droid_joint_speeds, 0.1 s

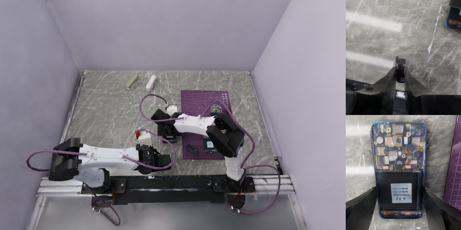R joints 54 113 74 -33 24 50, 278 -2 24, 51 -1 -86, -1 -100 0, 71. L joints -82 82 52 -65 -44 -95, 120 110 94, 67 15 -72, 21 -98 -1, 14. Camera -181 10 954, 52 -3 -85, -1 -100 3

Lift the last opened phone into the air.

[0.01, -0.03, -0.03, 0.01, 0.03, 0.02, 0.65, 0.00, 0.00, 0.00, 0.00, 0.00, 0.00, 1.00]
